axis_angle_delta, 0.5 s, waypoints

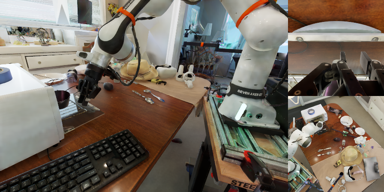R 646 213 61, 18 45 -87, -93 37 0, 31. Camera 248 651 356, 25 -87 -42, -95 -31 8

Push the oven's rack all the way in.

position: 1.6 4.1 0.2; rotation: -0.94 0.20 -0.27 0.3; gripper: 3.1
